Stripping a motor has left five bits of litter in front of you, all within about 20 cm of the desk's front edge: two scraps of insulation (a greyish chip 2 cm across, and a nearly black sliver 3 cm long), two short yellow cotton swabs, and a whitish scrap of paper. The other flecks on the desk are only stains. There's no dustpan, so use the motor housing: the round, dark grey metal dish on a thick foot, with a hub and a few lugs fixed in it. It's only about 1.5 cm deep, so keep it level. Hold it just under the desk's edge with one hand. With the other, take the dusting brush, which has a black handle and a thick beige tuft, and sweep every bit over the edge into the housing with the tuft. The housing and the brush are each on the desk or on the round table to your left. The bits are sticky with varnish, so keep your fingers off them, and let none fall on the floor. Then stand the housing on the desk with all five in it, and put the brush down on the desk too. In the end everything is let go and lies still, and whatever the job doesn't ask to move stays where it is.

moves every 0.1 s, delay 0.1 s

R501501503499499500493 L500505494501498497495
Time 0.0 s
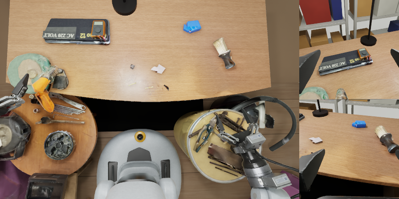C585 R578640249475527593597501526099e573588098 L416602277527527592596501471098e403613122

R503502507499499500493 L500510489501497494500
R507503515498498500480 L500522476502493488486e538487463
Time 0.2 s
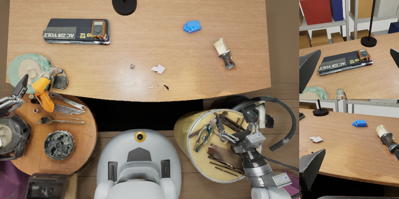C585 R579640250474528592596501527094e575589099 L415604275526525593596498474095e408613118

R509505519497496500483e531507518 L499528467504490483488e554479453
R511506527496495498477e540509527 L497542453502488477489
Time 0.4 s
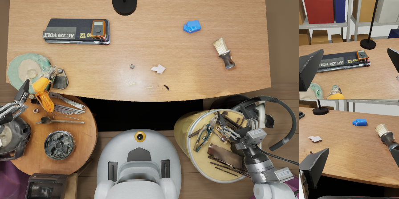C585 R580641254471530591596502530081e581590102 L415609269522518596597487480085e418609109

R514510532494494498485 L495545446502486474495
R515511539493493498491 L491550442500484473500e558451461
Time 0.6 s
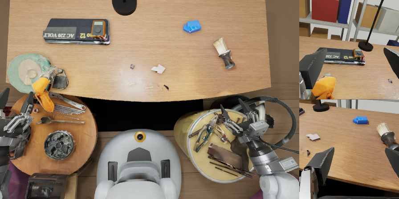C585 R583644260468535588594503534069e590593109 L413616258516513598594468489081e433602100

R516513543492493497500 L491549442499484473500e538448469
R515514545491494497500 L490553441496484474500
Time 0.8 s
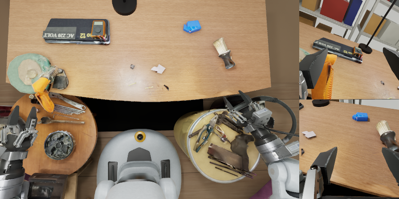C585 R586646269464541584592503538067e600595119 L411625247507510599587450499081e443593093

R514515545491494497500 L490552442496484474500
R513516545491494496500 L490552443496484475500e498460484
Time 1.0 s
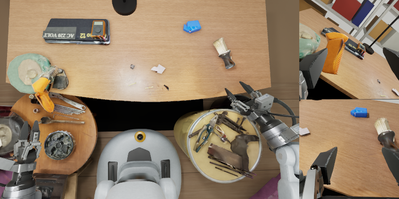C585 R589649278461547579591504542067e609596130 L408634235497512599575434510081e447584089

R514518544490495494500 L491555442496485475500e493467488
R514518543489496493500 L493556443495484475500
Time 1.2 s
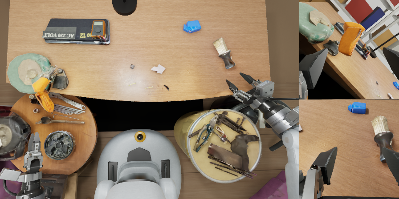C585 R592653287460554574589503546067e616595142 L405644224488515598559422519081e447577087

R514517543487496492500 L492556443495483476500
R513513536487497491500 L495554443496482476500e496485496
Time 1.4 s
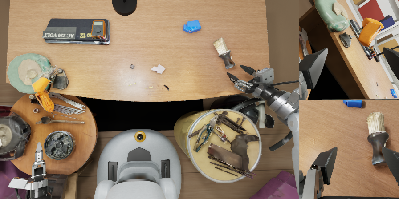C585 R595656295461563567588503548067e622593155 L402655213479521595541413529081e447573086

R513509529487498490500 L495555442495481476500e493487496
R508506519489499492500e511482541 L498554443494481477500
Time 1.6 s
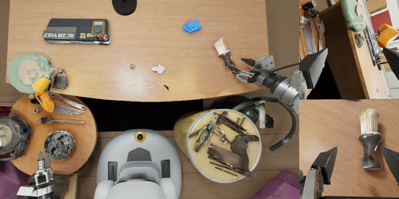C585 R598659300465572559587502549067e625590166 L400666201469529591520409536081e447571085

R506501514492500493500e509482531 L499553445495480478500
R505502507494500495500 L500546451496482481500e495498499
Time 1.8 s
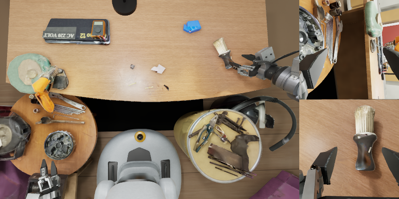C585 R600659303468577555587501549067e627588173 L398677190462538584499409540081e447570085

R503501505496500497500 L501540457496485484500e492499499
R502501502 L501527470497490489500
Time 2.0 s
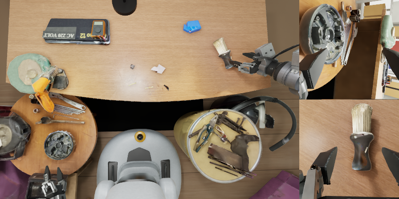C585 R600659304470580553587501549067e628586176 L397685182457545579484411542081e446570085

Re505487504 L502519480498493493500
Re505487503 L501509490499496497500e488499499
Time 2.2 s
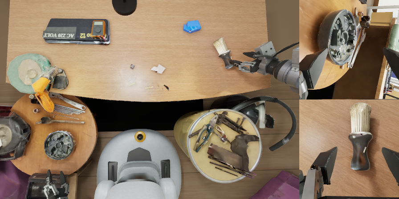C585 R600658305470580552588501548067e628585177 L397689177456548576477412542081e445570085

R502502499 L501504497e486498499
hold
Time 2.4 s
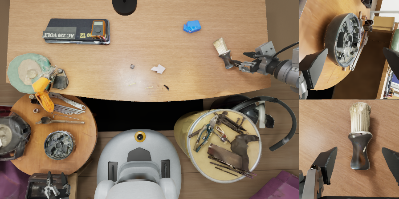C585 R600659304471580552587501549067e629583177 L398690177455549575476413542081e444570085

L501501498
L501501498
